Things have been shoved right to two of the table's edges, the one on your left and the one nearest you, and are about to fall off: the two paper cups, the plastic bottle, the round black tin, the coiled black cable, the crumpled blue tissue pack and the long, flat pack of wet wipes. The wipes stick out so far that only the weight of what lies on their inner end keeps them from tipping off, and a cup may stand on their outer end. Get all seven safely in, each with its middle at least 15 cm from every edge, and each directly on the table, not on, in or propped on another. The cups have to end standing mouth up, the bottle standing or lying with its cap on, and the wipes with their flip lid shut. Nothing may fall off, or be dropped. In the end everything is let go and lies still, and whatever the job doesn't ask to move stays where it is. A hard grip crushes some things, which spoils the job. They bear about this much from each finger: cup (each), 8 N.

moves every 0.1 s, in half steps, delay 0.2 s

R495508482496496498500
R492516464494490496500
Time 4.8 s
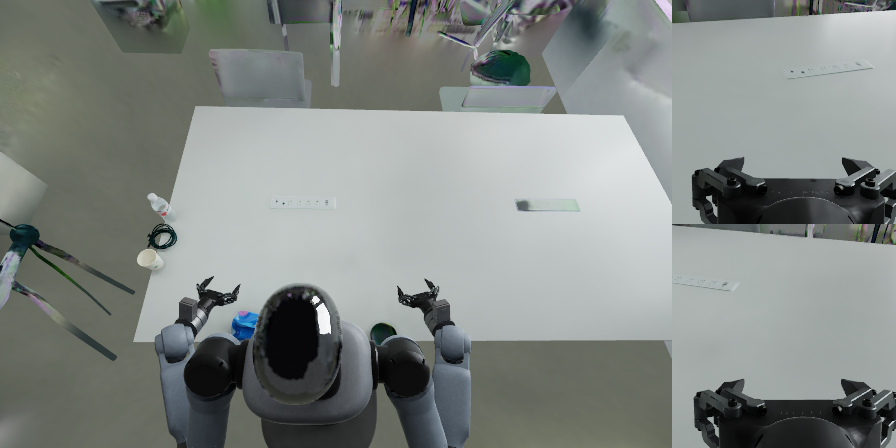C564 R576785335480560578597499526103e572734187 L408786335522559578596499474104e425749192

R484532425486480491500e522414469
R480546393479472489500e526388463
R475556371473466487500
R477558367473466485500
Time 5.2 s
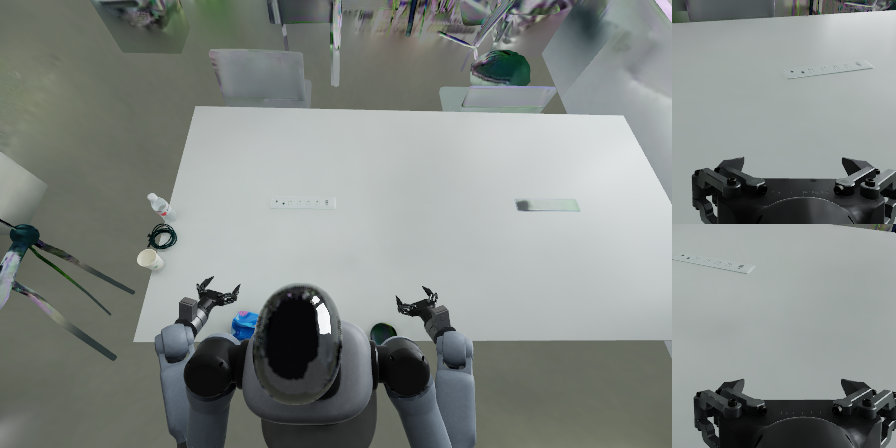C564 R572791321473567569592497539103e574723183 L408786335522559578596499474104e425749192

R477558365473466485500
R473556367473468487500
R476548385475472489500
R477538403480476491500
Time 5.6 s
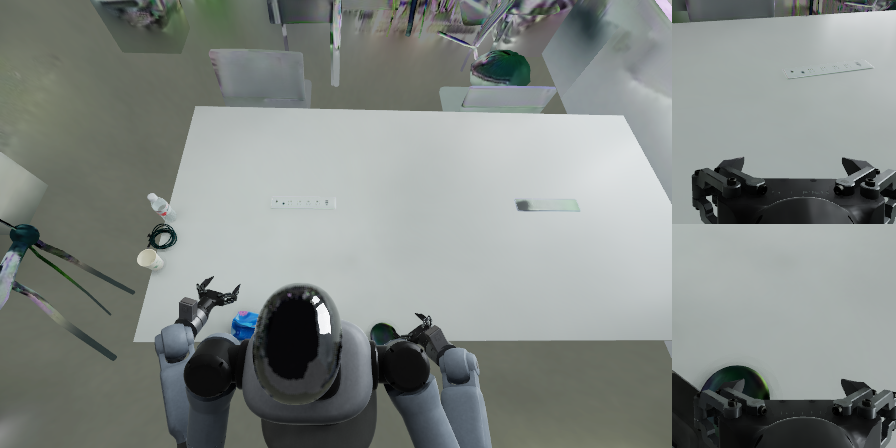C564 R567803294467581548579497561103e576703179 L408786335522559578596499474104e425749192

R483524437488482495500
R486514459492490498500
R495508482
R498502494
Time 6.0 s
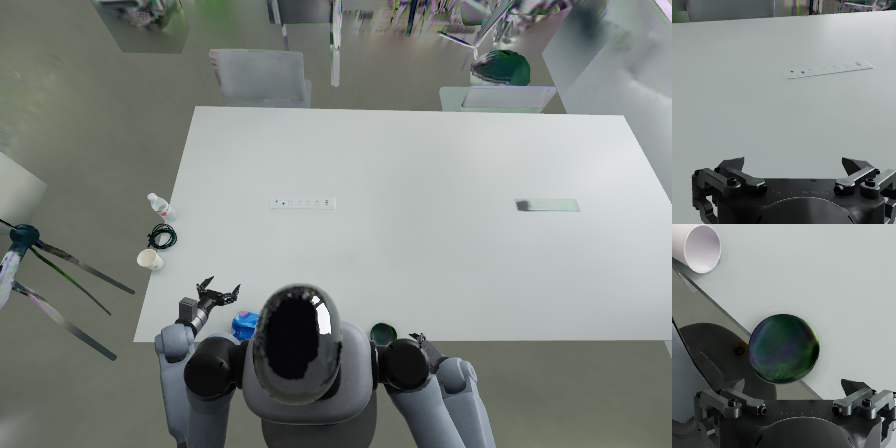C564 R564809280466587535571500570103e577694179 L408786335522559578596499474104e425749192

hold
hold
R492506506513498511500
R487512513523498523500
R492538508521504525500
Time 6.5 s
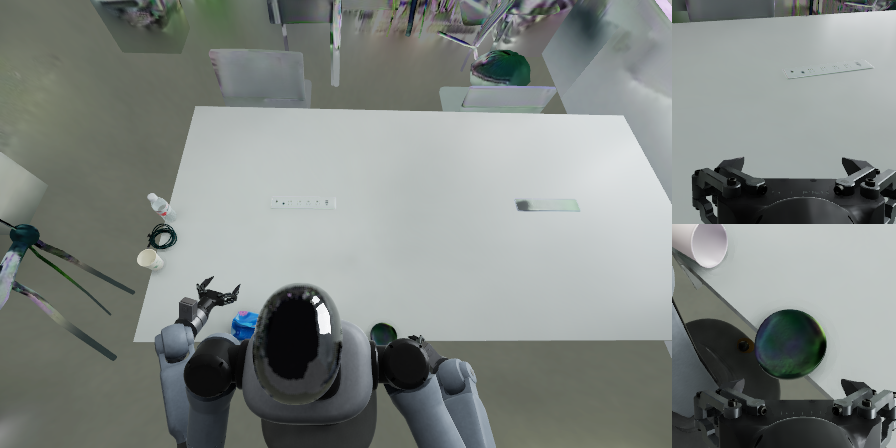C564 R562808281462585537569500572103e577695179 L408786335522559578596499474104e425749192

R492552508519504521500
R485550517511502511500
R479542525
R468520536
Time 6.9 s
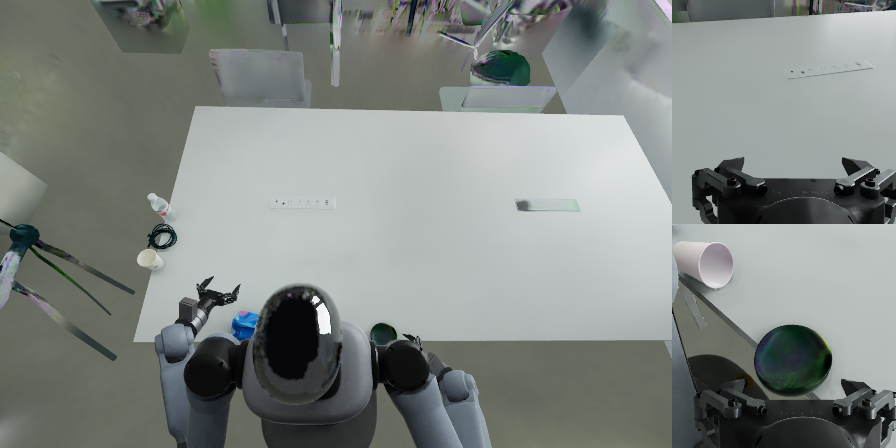C564 R559816283451573548570500571103e577703179 L408786335522559578596499474104e425749192

R466506536
R471498530
R481496521
R492498508
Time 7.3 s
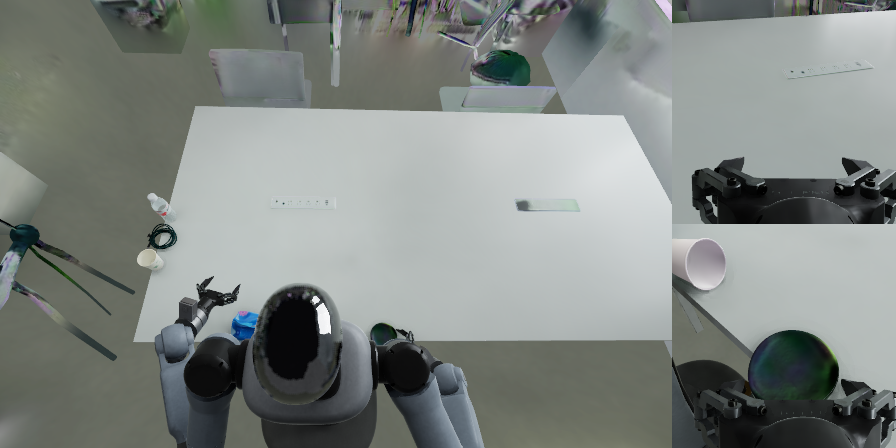C564 R554819289451573548570500571103e578710181 L408786335522559578596499474104e425749192

R496498504
hold
hold
R498498502500500500474
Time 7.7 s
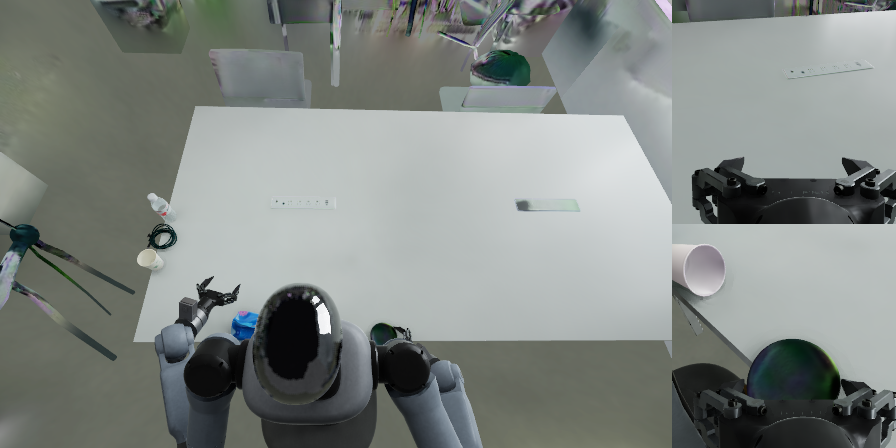C564 R553819290451573548570500571103e579711181 L408786335522559578596499474104e425749192

R498498502500500500474
R500498502500500500480
R500500502500500500481
R500500502500500500481
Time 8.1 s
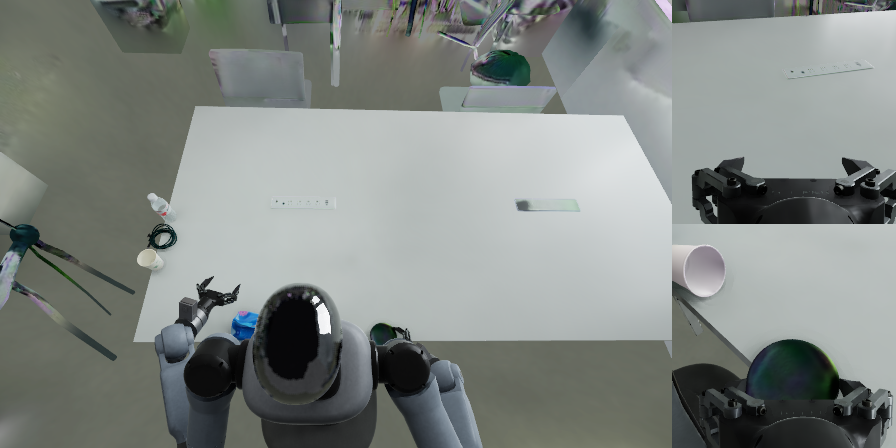C564 R553819290451573548570500571097e579711181 L408786335522559578596499474104e425749192

hold
R500484504
R498466508
R498450544
R498444576
R496458614
R495480630
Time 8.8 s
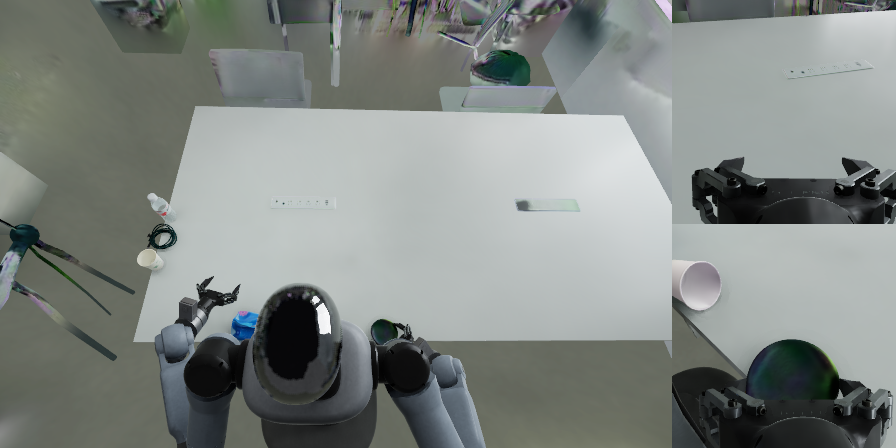C564 R553811298451573547571501571097e583714185 L408786335522559578596499474104e425749192

R497490630
R500498620
R501514598
R502524582
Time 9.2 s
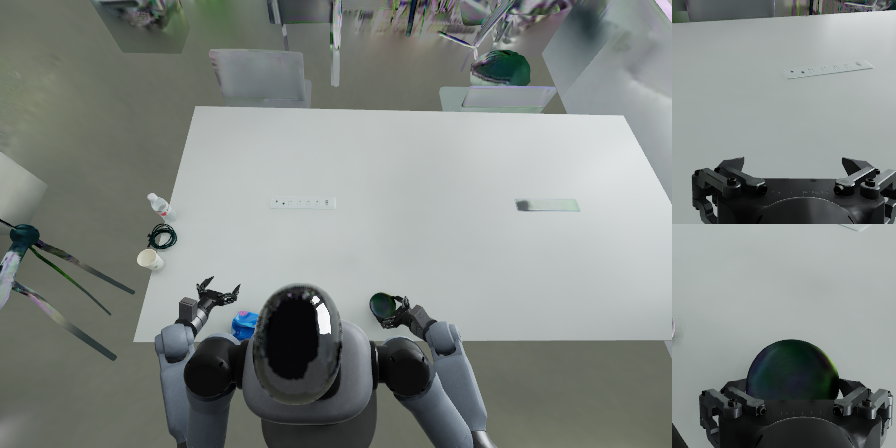C564 R552808323451573548570501571097e595729198 L408786335522559578596499474104e425749192

R502540544
R503546520
R502540500
R504526500
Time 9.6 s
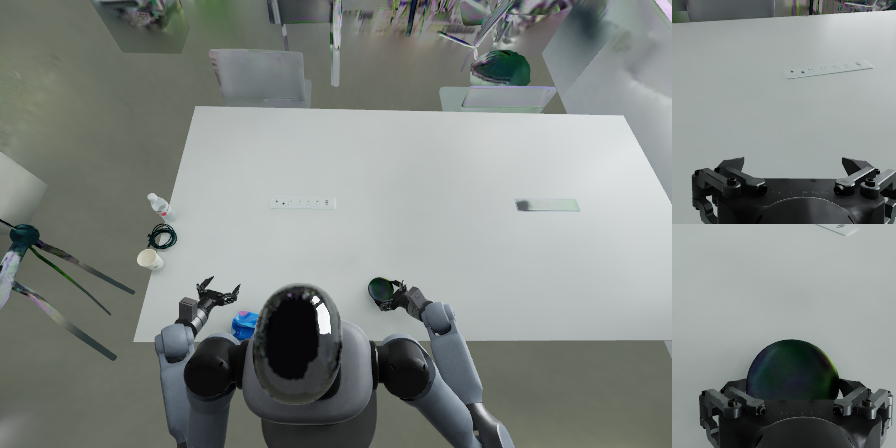C564 R552815333451573548570500572097e600738209 L408786335522559578596499474104e425749192

R502512502
R502506502
hold
hold
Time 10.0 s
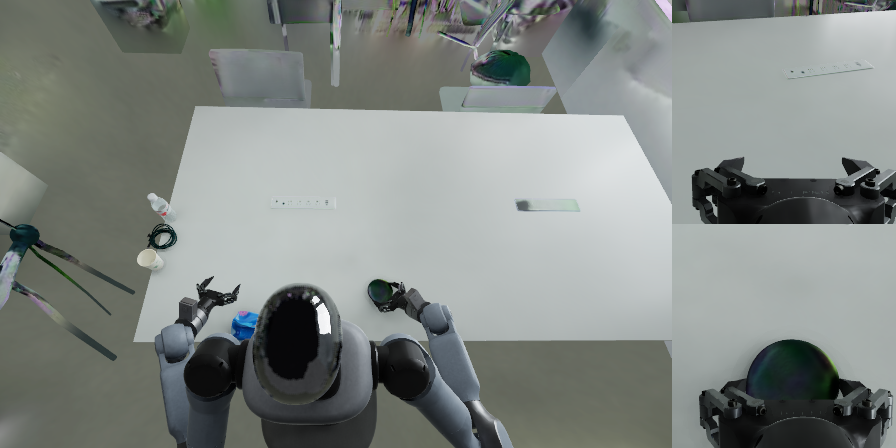C564 R552818333451573548570500571097e600739210 L408786335522559578596499474104e425749192

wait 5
R500500500502500500514
R500498500502500500507
R508488492500500500506
R513476485
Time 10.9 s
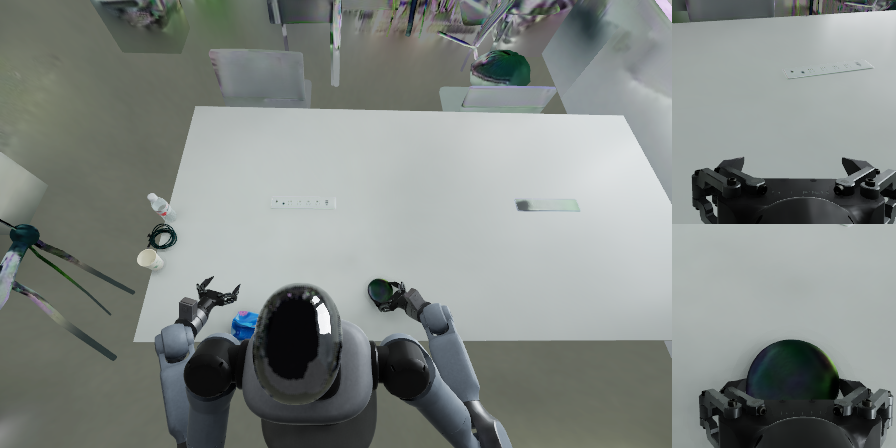C564 R552818333451572549570500571101e600739209 L408786335522559578596499474104e425749192

R510448465500492502500
R505426448502482504500
R473442441504464506500
R439468439503450510500
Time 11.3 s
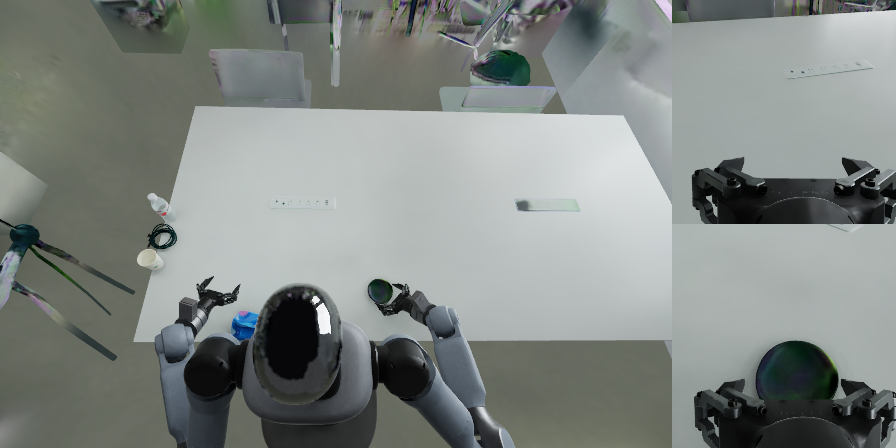C564 R554811328448572547568501574103e601734207 L408786335522559578596499474104e425749192

R423484442503446512500
R425494444503446510500
R423496444503446510500
R423494446505446512500
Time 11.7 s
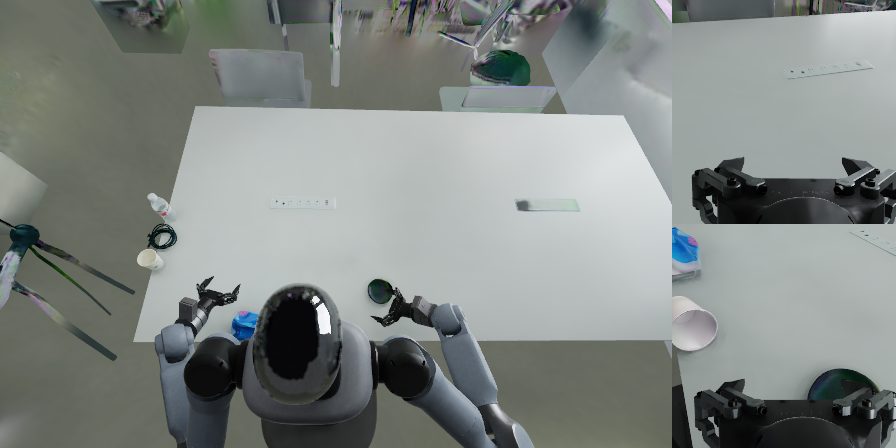C564 R539804315428565524534503594103e609727212 L408786335522559578596499474104e425749192

R423494448505448512500
R427494448503448510500
R438494457502456508500
R450494469504464508500
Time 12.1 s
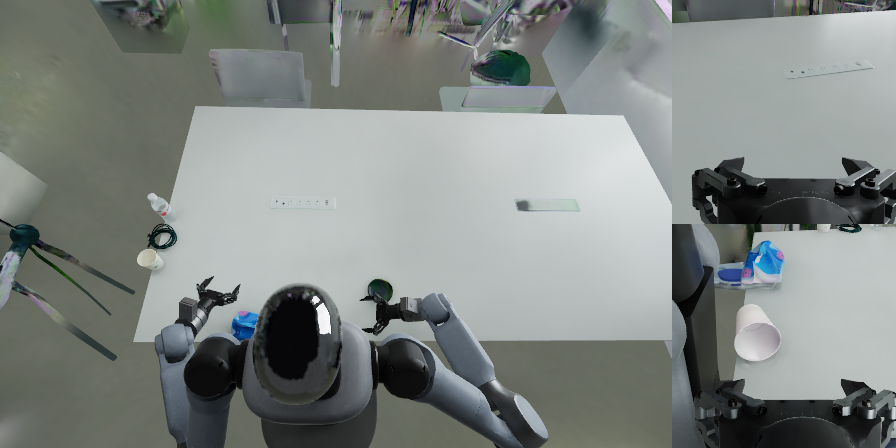C564 R525802305420559499500502600103e616728224 L408786335522559578596499474104e425749192

R467496478502476506500
R479498489502486504500
R490500495500494502500e505500518
Re507492512
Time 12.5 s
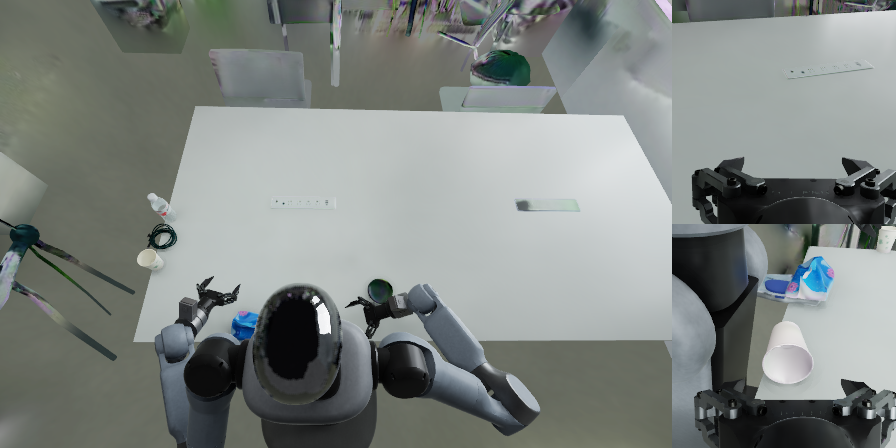C564 R516801298419556482478500598103e618733235 L408786335522559578596499474104e425749192

hold
hold
hold
R486512495502502500492
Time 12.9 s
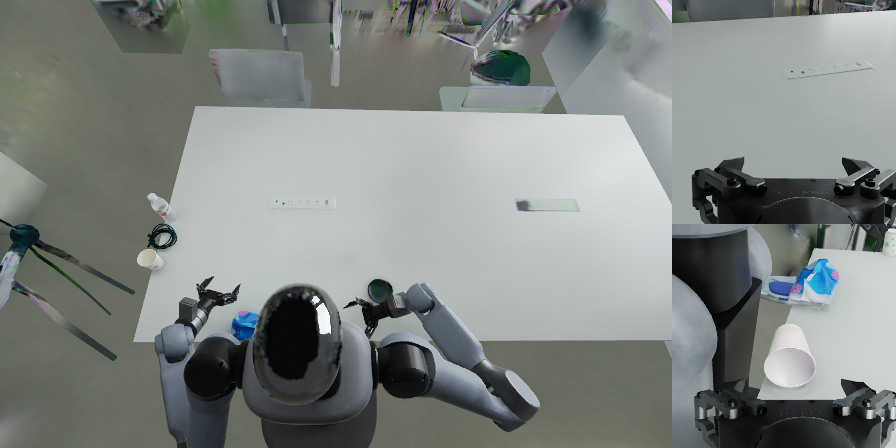C564 R515801298419555480476500597103e618734236 L408786335522559578596499474104e425749192

R469524490502504500492
R447532481498502500493
R435538479
R439532487
R451528490
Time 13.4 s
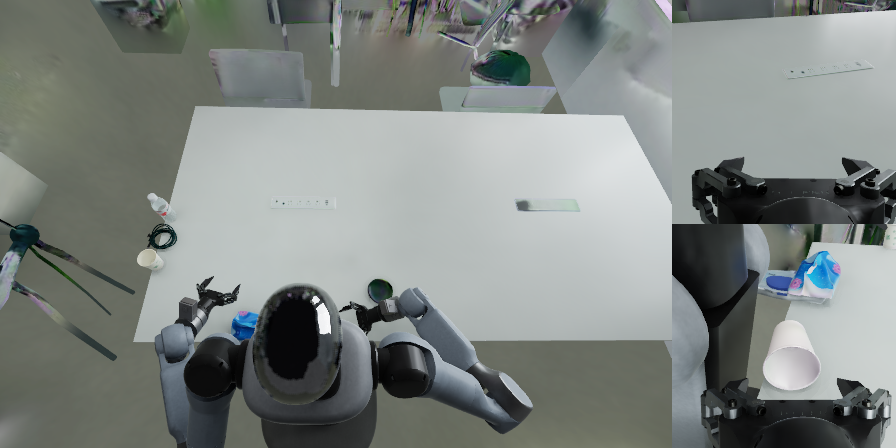C564 R506808295419556482478500598095e614739235 L408786335522559578596499474104e425749192

R470520496
R480512495
R492506500
hold
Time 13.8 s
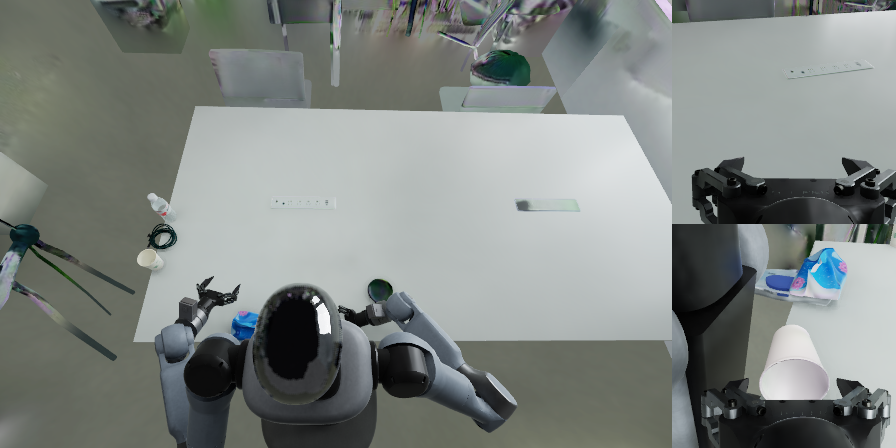C564 R500812294419556482478500598095e610745235 L408786335522559578596499474104e425749192

hold
hold
hold
R500500500500502500476
R500500500500502500476
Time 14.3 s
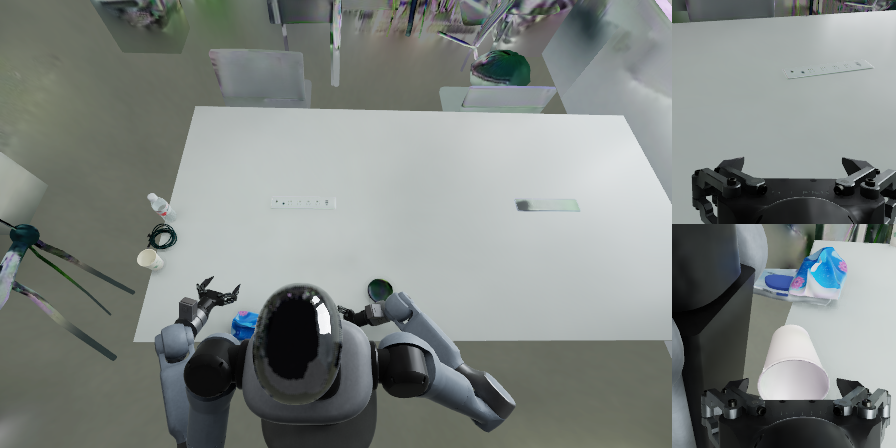C564 R499813294419556482478500598095e610746235 L408786335522559578596499474104e425749192

R500500498500500500483
R500498500502500500495
hold
hold
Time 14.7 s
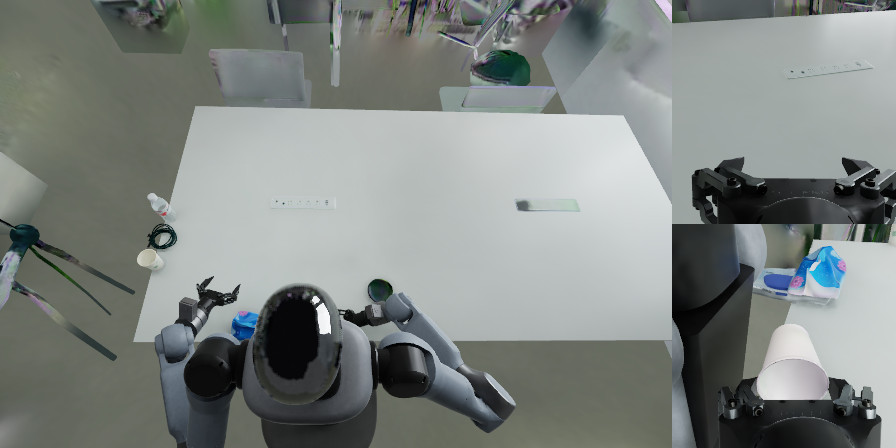C564 R499813294419556482479500598073e609746235 L408786335522559578596499474104e425749192

hold
R500482502
R500466504
R501444516510488497500
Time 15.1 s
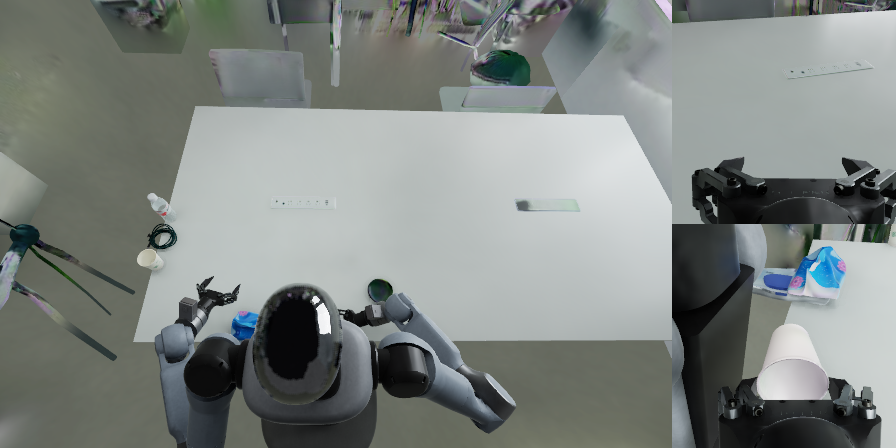C564 R499812294419556483479500598073e610745236 L408786335522559578596499474104e425749192

R501430524520478495500
R500440538534468490500
R500462536539460488500
R498474536542458490500
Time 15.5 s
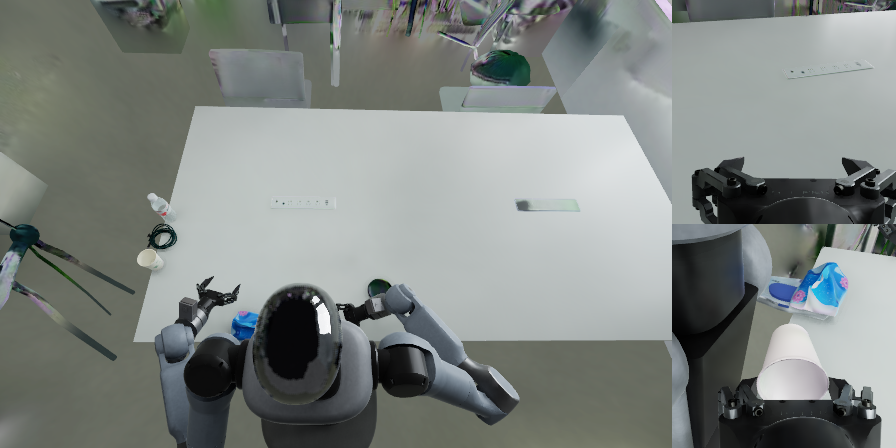C564 R500802297423560480468491594073e612745241 L408786335522559578596499474104e425749192

R498478536542458490500e510500586
R498482534541458488500e511490590
R504486534541458486500
R500486532539458488500
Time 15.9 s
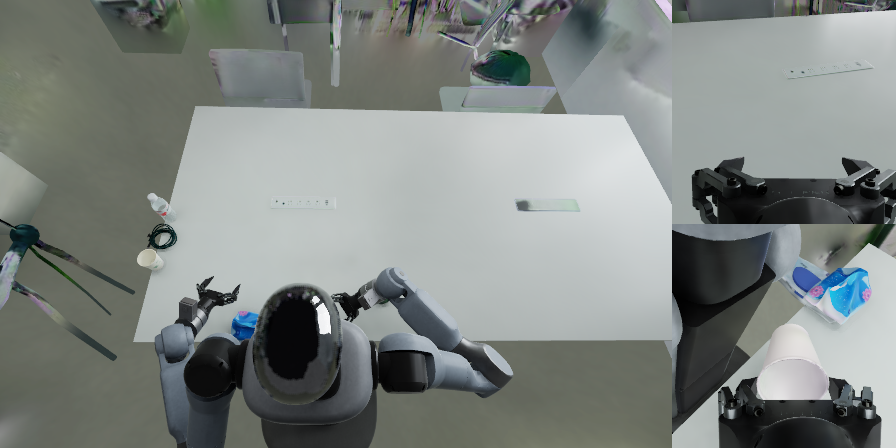C564 R500797305437575478438468572073e613747258 L408786335522559578596499474104e425749192

R496484534542458490500e498490574
R498484534541458488500e504478576
R504488532541458486500
R500486532539458488500
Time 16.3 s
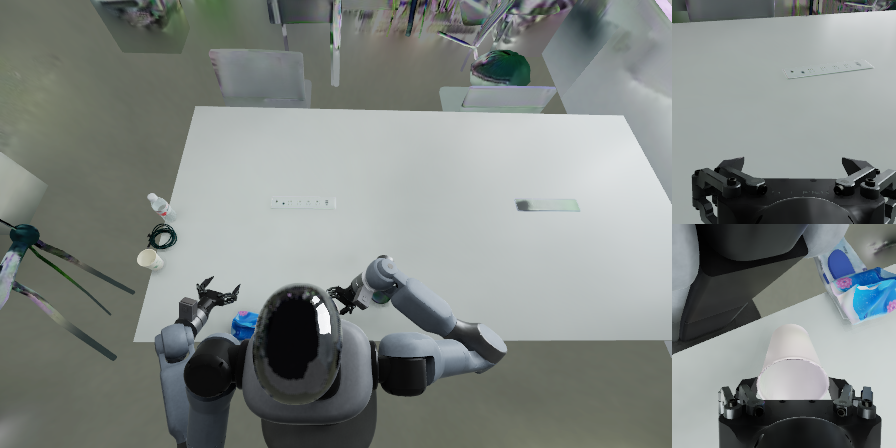C564 R501795312451586485417459539073e612746273 L408786335522559578596499474104e425749192

R496486530538458490500e495482556
R496486532539458488500e501472558
R502488532541458486500
R500488530539458488500
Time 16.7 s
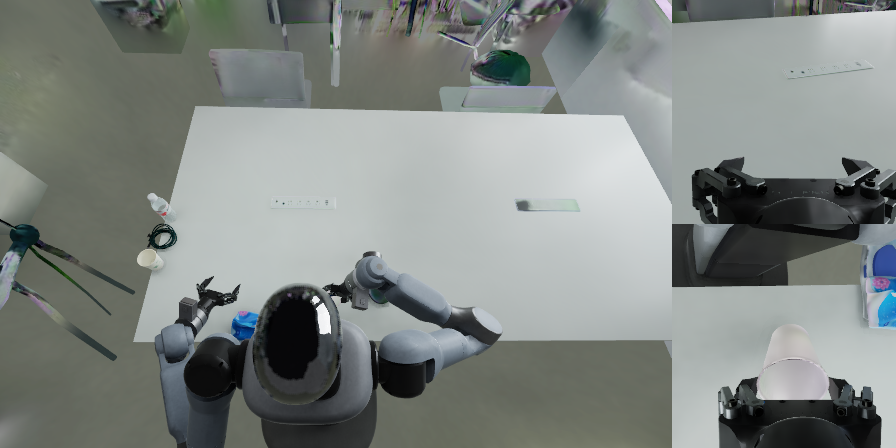C564 R502793319462592497408462500073e611743284 L408786335522559578596499474104e425749192

R497488528539458488500e502476534
R497492528539458488500e508468534
R501494528539458488500
R501500526535460488500
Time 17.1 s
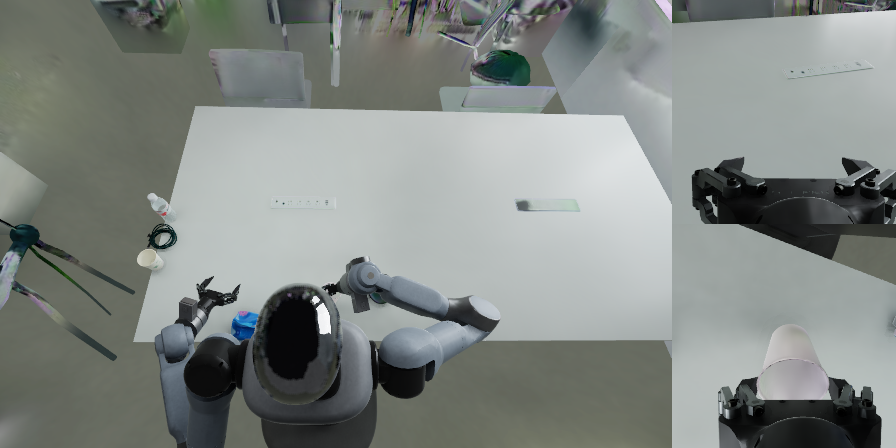C564 R502791326469594515410476462073e611740291 L408786335522559578596499474104e425749192

R499504522531464488500e513470513
R499520516526470491500e519452521
R503532516524474491500
R504546504512486493500
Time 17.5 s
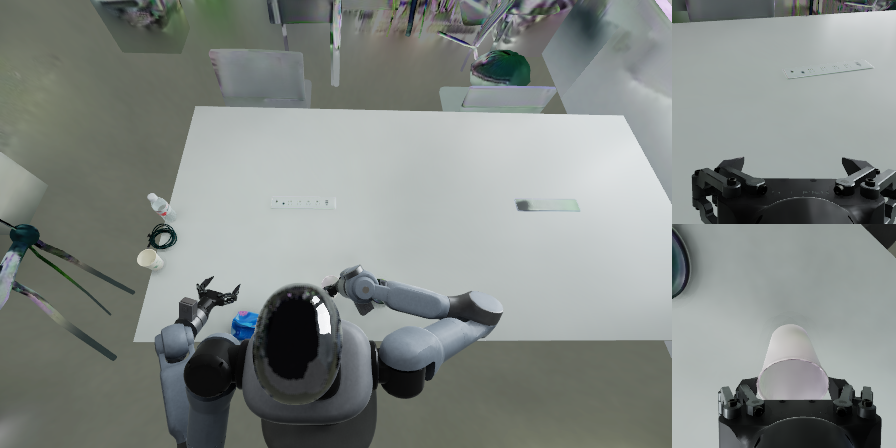C564 R501792332470590530423495437073e612736293 L408786335522559578596499474104e425749192

R504552498
R504542498e505480512
R502528498e505470524
R506510506
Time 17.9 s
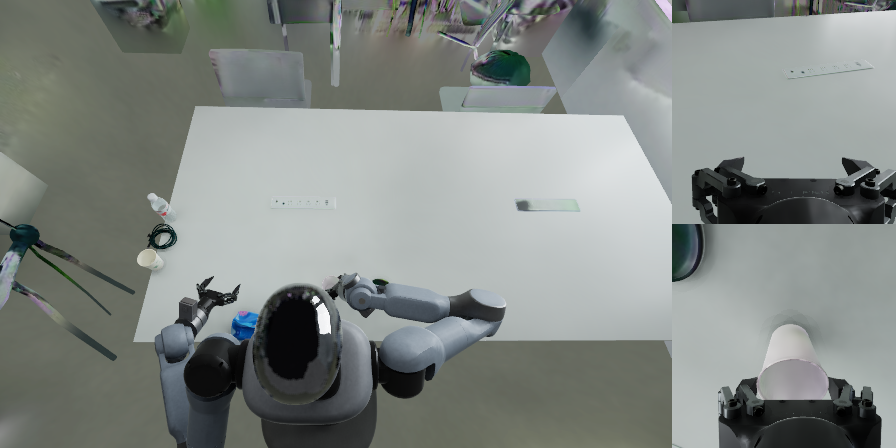C564 R501800332470590533427500432073e614732294 L408786335522559578596499474104e425749192

R504504504
hold
hold
hold
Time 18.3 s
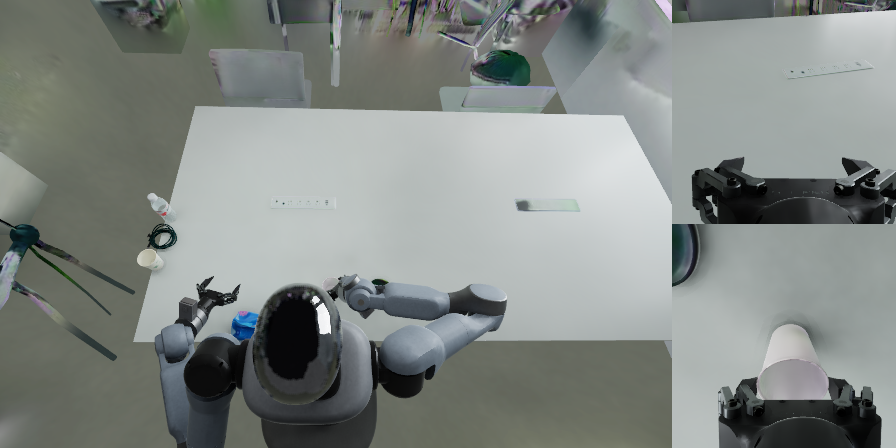C564 R502802333470590533427501432073e614729297 L408786335522559578596499474104e425749191

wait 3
R500500500500500500521 L503502484498502498460
R500500500500500500521 L508504468496506498460
R504486496500500500516e507468516 L514510431490512497460e475414447
R508474492500500500505e511454517 L523512401486516495460e471378433
R519440483 L524520377480520497460
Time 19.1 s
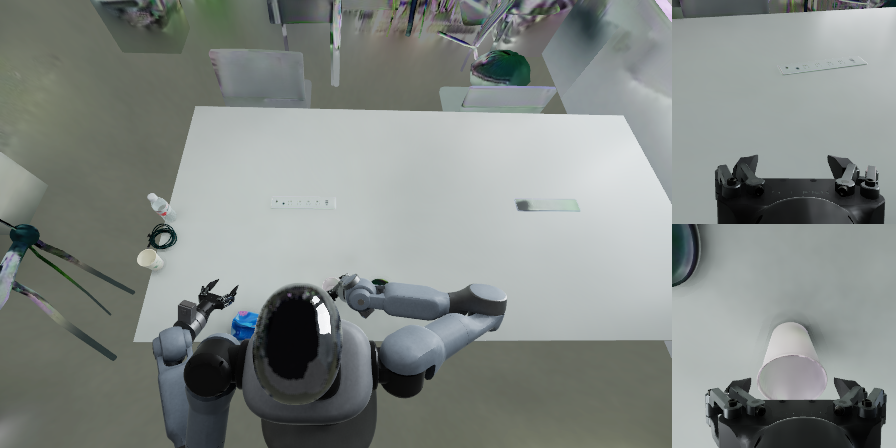C564 R502801333471590533426501433093e615726297 L411786329527560575595496469064e425741187

R529420474 L529518370482522495460
R515442485e521448489 L514510423488512497469e499420472
R500478494e506464508 L499508474494502498482e487462491
R498498496e501474512 L500502498500500500494e492490498
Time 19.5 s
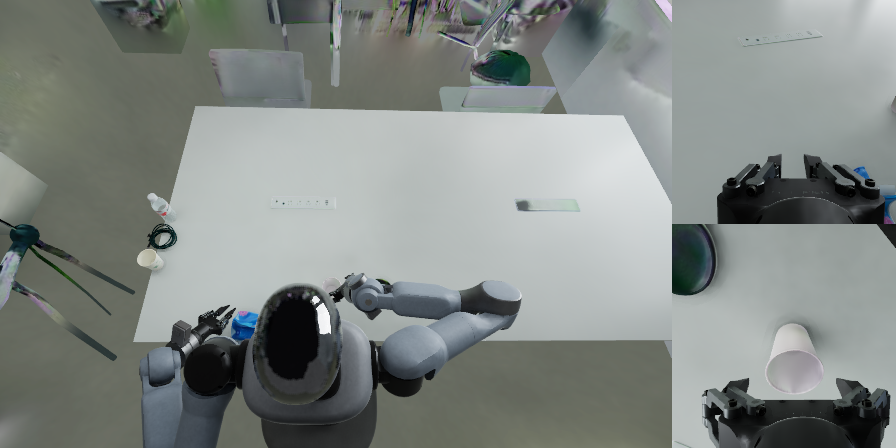C564 R507790330471590533426501433094e618718297 L415789307538567564590489459013e423722177

R498498496
R498498496
R498498496
hold
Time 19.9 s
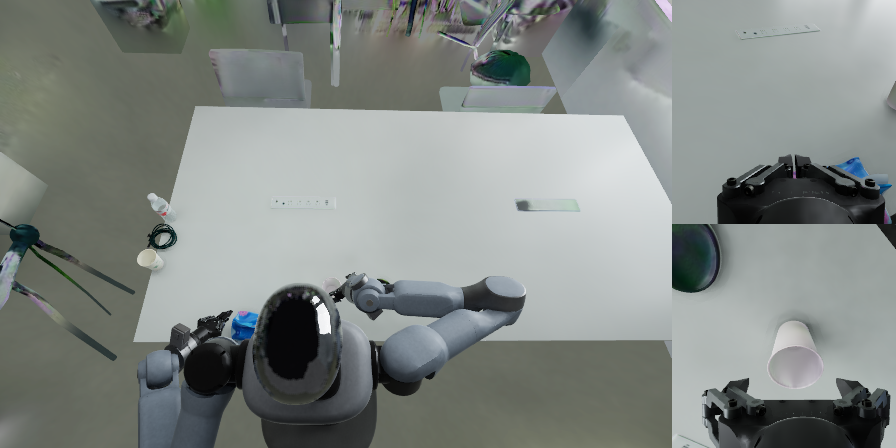C564 R507790330471590533426501433094e619713298 L415789307538567564590489458004e422719177

hold
hold
hold
hold
hold
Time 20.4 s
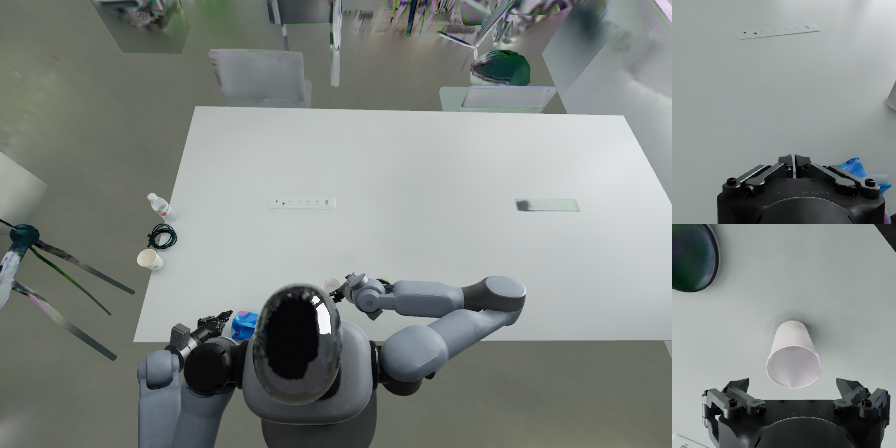C564 R507789329471590533427501432094e619713298 L415789307538567564590489458004e422717176

L503502486498504500500
L506504470496506498500
L513508433490510497500e489426487
L519512403486516495500e489400485
L522518381482520495500
L524518377482520493500
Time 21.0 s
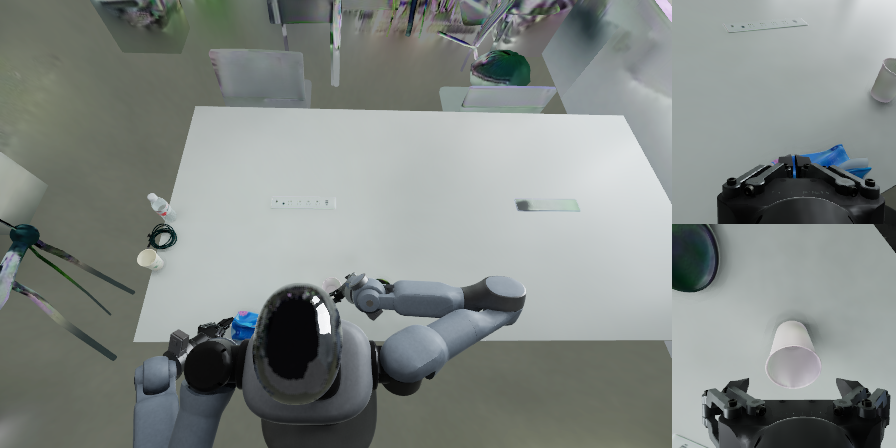C564 R507789329471590533427501432094e619713298 L419790295544569557586484452004e422707174

L523520373480520493500e496406500
L523518373480520495500e492410504
L525518373480522493500
L526516379482520493500
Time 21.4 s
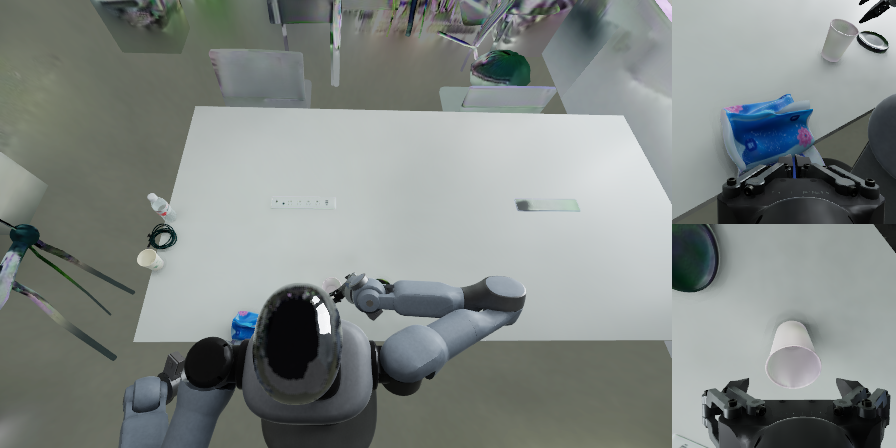C564 R507789329471590533427501432094e619713298 L423793273554572543579475443004e422691173

L519514397486516495500
L516510415488512497500
L511508443492508496500
L508504464494506498500
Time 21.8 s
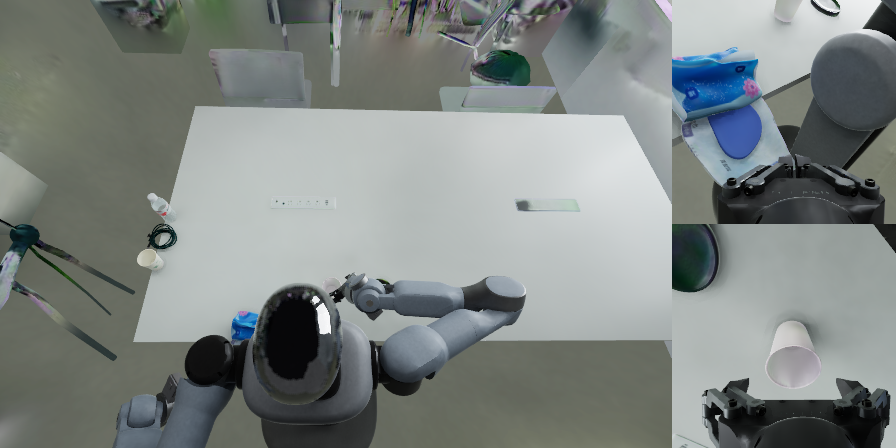C564 R507789329471590533427501432094e619713298 L429796249562574526569465436004e422680175

L503504482e490488505
L502500494e490492505
hold
hold
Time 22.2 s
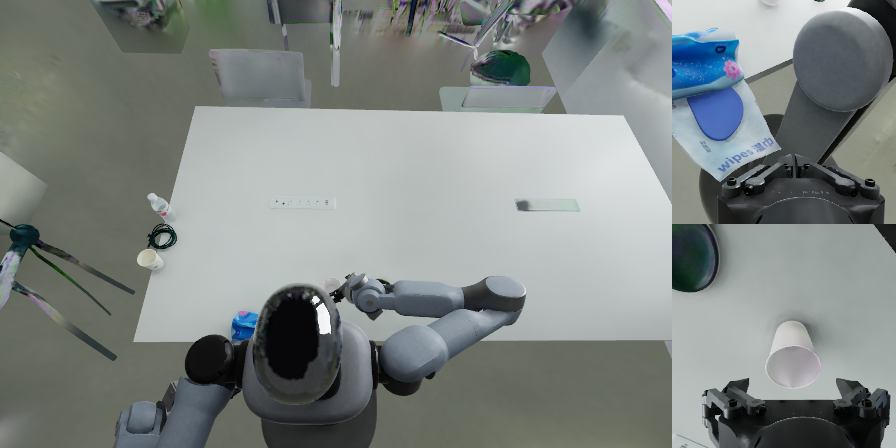C564 R507789329471590533427501432094e619713298 L430797245563574523567463436004e422678175

hold
L500516500
L498530502
L498546502500502500500
L496554502
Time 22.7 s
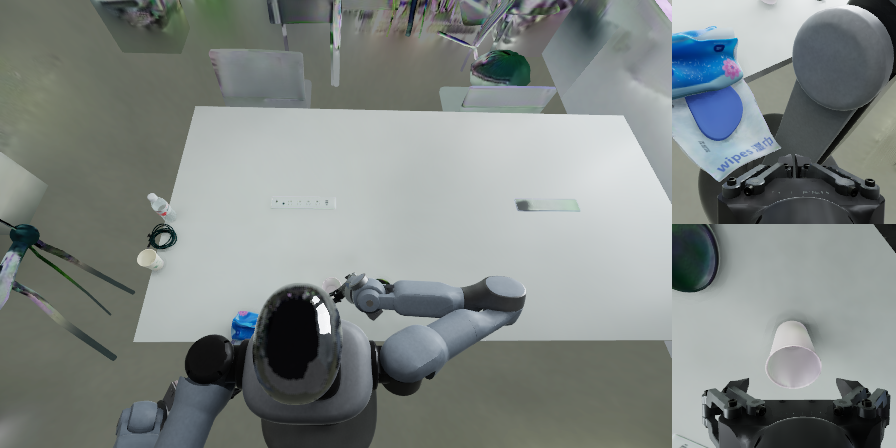C564 R507789329471590533427501432094e619713298 L430799245563574522566463435004e420680175

L498552502
L498546500
L498540500
L498538500e476526505
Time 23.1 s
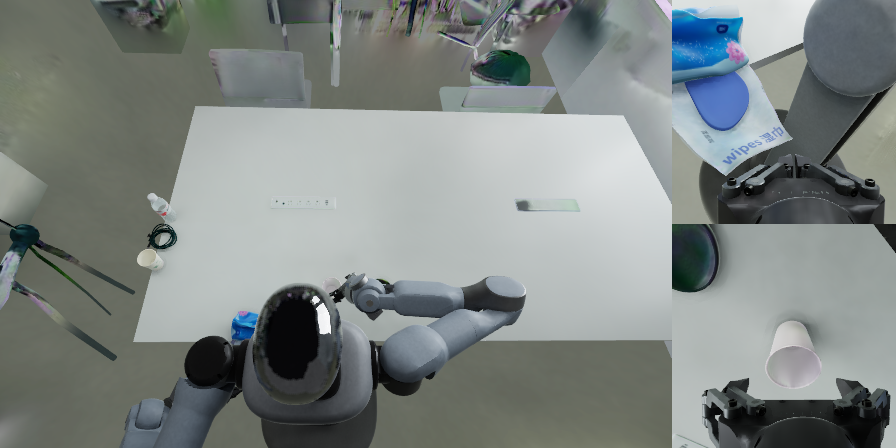C564 R507789329471590533427501432094e619713298 L430809245564574522566463435004e416688175

L499530512e472524507
L499522522
L500510532
L500504534
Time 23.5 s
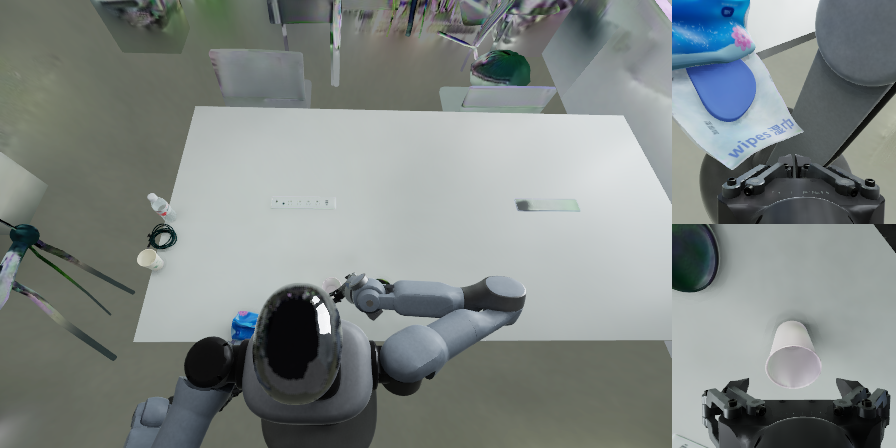C564 R507789329471590533427501432094e619713298 L430814247564574522566462435004e412692176

L500500540
L500500544
L501500552
L501500556
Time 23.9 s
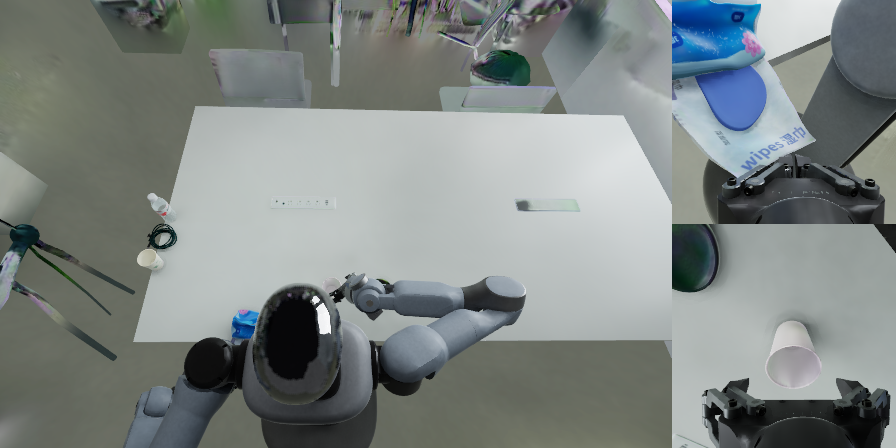C564 R507789329471590533427501432094e619713298 L430816254564574521566462435004e408697177

L502498568
L502498576
L502498586
L503498588
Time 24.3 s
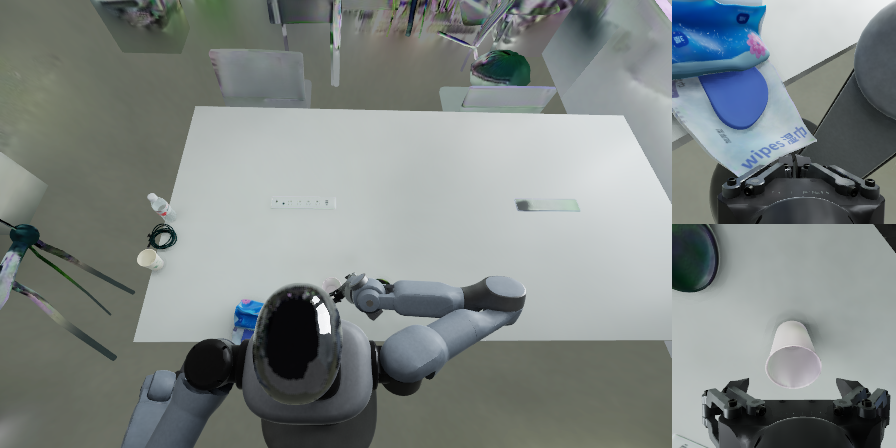C564 R507789329471590533427501432094e619713298 L430816267563574521566462435004e402705181

L503498588
L503500588
L503500588
L501500588
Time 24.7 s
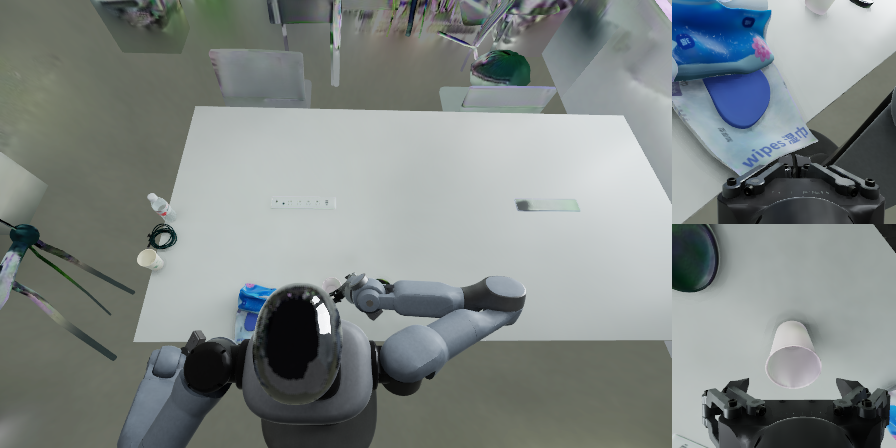C564 R507789329471590533427501432094e619713298 L430815284564574521566462435004e393716188

L500500578
L500500568
L498500546e464516540
L498500530e469502530
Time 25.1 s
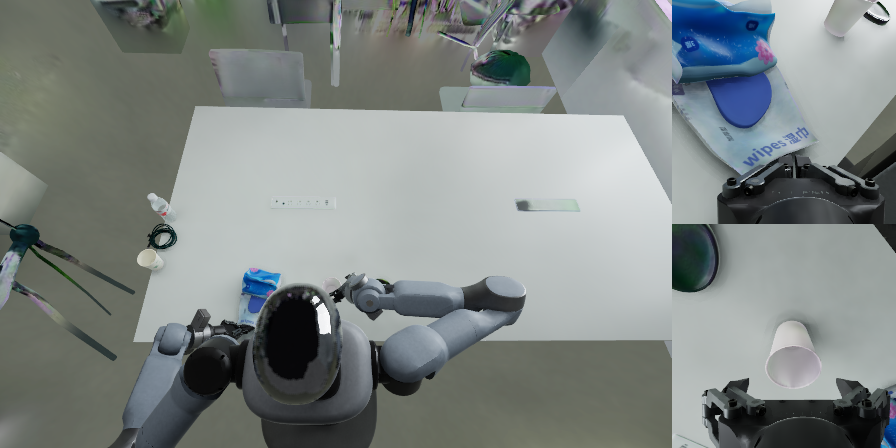C564 R507789329471590533427501432094e619713298 L431815299564574521566462435004e385725197

L498492502
L499478488
L501464484
L501458486e495462488
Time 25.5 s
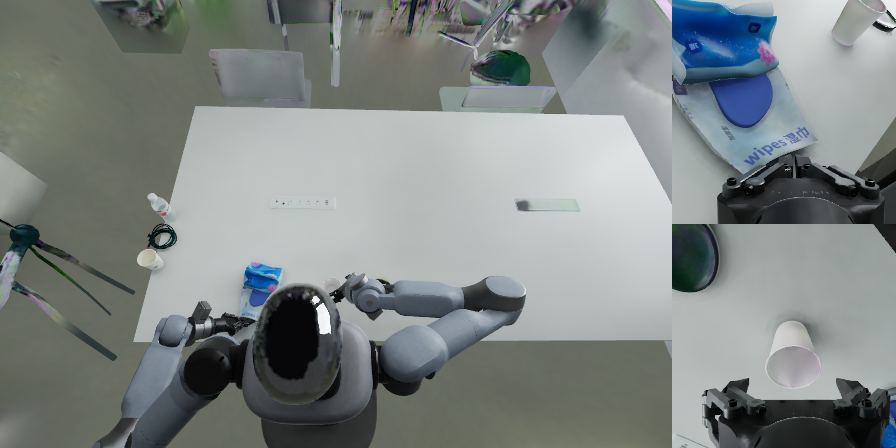C564 R507789329471590533427501432094e619713298 L430814302563574522566463435004e381725200

L502472492e490470497
L500492496
hold
hold
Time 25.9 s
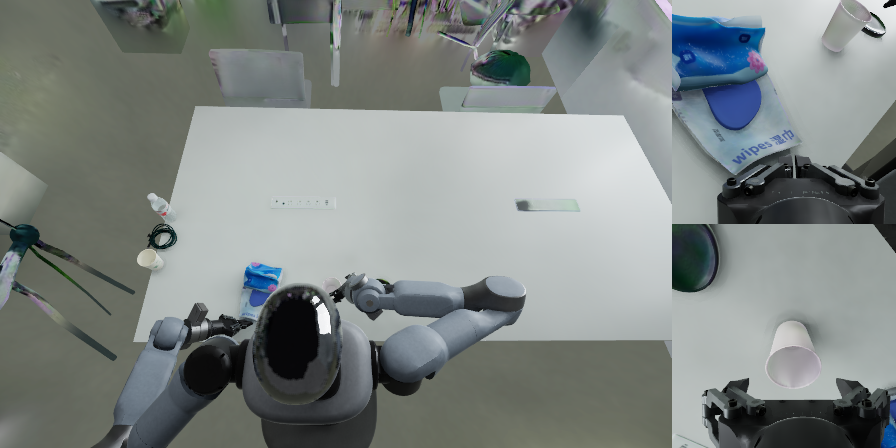C564 R507789329471590533427501432094e619713298 L431808299564574522566462435004e381720198

hold
L498480502500502500540
L498462504500502500540
L503446524504522506540
L510440542511542511540e410468589
